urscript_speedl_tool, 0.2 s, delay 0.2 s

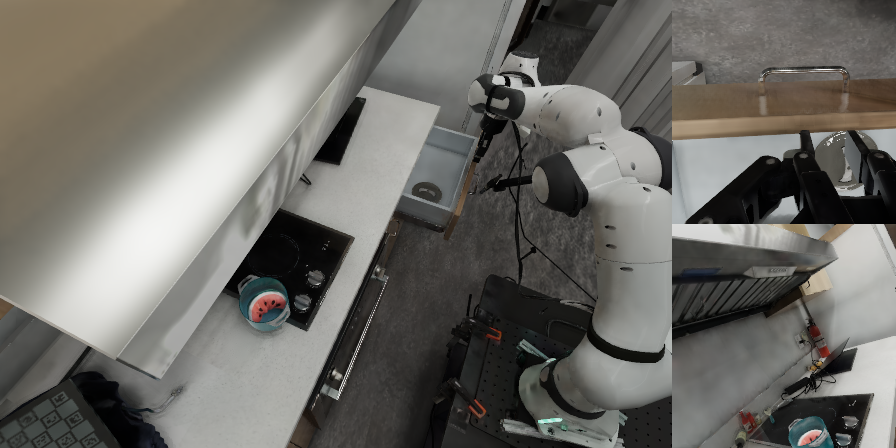R 480 861 867, -5 99 -9, -41 -10 -90, 30. Camera 1065, 0 83 56, 100 0 0

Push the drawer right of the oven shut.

speedl(in_tool([0.034, -0.021, 0.103, -0.06, -0.05, 0.00]), a=5)
rq_move(169)
